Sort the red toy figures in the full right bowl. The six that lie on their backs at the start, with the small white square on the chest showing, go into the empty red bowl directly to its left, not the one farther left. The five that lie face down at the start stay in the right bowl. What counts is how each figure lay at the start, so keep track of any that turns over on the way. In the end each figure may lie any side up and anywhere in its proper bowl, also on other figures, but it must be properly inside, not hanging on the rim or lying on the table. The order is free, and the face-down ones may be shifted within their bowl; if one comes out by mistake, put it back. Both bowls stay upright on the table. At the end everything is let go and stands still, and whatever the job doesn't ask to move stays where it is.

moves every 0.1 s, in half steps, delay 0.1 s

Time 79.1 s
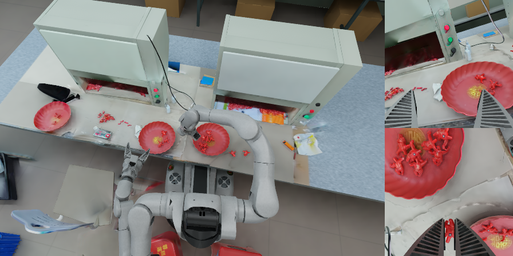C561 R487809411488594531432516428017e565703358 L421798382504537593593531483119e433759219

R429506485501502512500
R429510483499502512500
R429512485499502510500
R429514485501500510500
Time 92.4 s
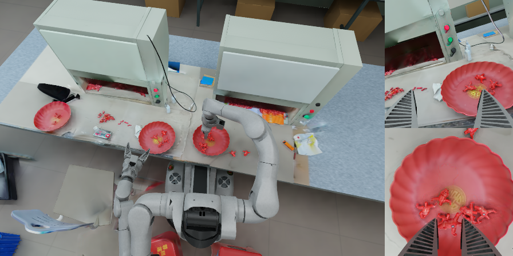C561 R524815410497600500474500404042e575702358 L421798382504537593593531483119e433759219

R444482496506528504500
R443494490504532504500
R441498490504534506500
R443500490503536508500e472494498
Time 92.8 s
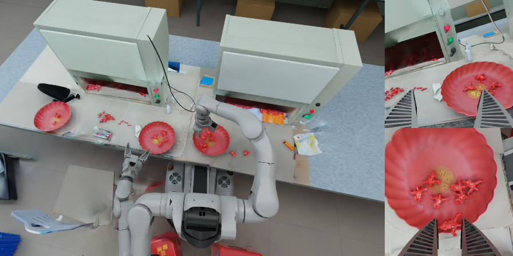C561 R509810409493600506451502413042e569704358 L421798382504537593593531483119e433759219

R445500490503536508500e476480496
R440488506509536507500
R442490504507536508500
R448492503507536508500
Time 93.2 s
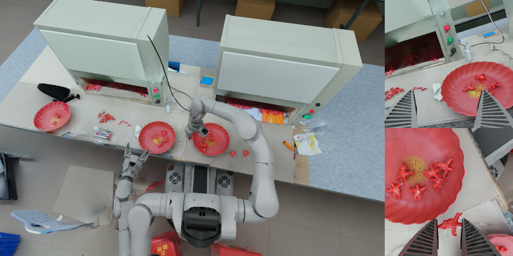C561 R498810405489599508432499427042e566702358 L421798382504537593593531483119e433759219

R448494501507536508500
R450496497505536510500
R450498497505536510500
R452498497503536510500
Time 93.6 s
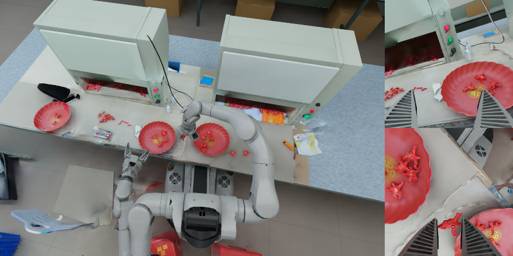C561 R486808404484598514416494447042e564699357 L421798382504537593593531483119e433759219

R452498495503536510500
R449500493501536512500
R445500492501536512500e496514502
R445502492501536512500e492520505
